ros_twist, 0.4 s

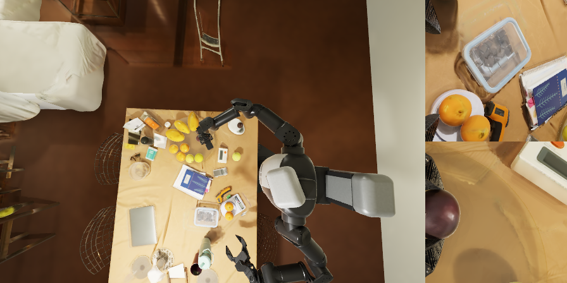R 459 -242 32, -11 17 -98, 87 50 -1, 54. L 258 465 199, 49 -42 -77, -64 -76 0, 92. Camera 413 -121 1294, 0 -10 -100, -100 -4 0

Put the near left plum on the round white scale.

right_twist: {linear: {x: -0.021, y: -0.016, z: 0.154}, angular: {x: 0.00, y: 0.00, z: 0.00}}
right_gripper: {position: 0.049}
left_twist: {linear: {x: 0.000, y: 0.000, z: 0.000}, angular: {x: 0.00, y: 0.00, z: 0.00}}
left_gripper: {position: 0.092}
